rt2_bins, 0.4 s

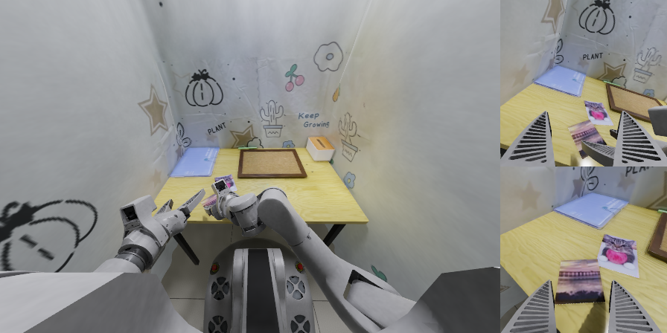R 281 182 50, 59 44 -67, 60 -80 0, 98. L 214 259 173, 93 0 -37, 11 -95 29, 119. Camera -112 23 572, 78 1 -63, 0 -100 -2

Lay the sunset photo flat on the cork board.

0 136 136 119 127 129 129 45 128 128 128 128 128 128 1
